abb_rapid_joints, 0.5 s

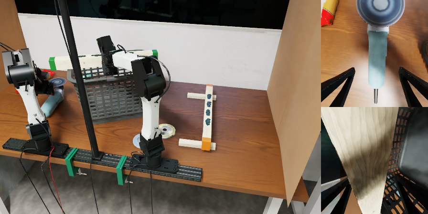R joints 46 89 77 -17 19 101, 369 50 300, 81 37 -45, -41 -18 -90, 84. L joints 33 85 54 -34 13 24, 304 405 114, 48 5 -88, 11 -99 1, 87. Camera -777 -413 853, 81 14 -56, 18 -98 1
T_ROB_R: MoveAbsJ [46.3,88.7,76.9,-16.6,19.2,100.6], vmax, fine, tool0;
T_ROB_R: g_MoveTo 84.5;
T_ROB_L: MoveAbsJ [32.6,84.7,53.6,-34.4,13.3,24.2], vmax, fine, tool0;
T_ROB_L: g_MoveTo 86.8;

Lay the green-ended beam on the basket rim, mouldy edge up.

T_ROB_R: MoveAbsJ [48.1,88.1,95.8,-48.4,19.1,107.6], vmax, fine, tool0;
T_ROB_R: g_MoveTo 86.5;
T_ROB_L: g_MoveTo 86.6;
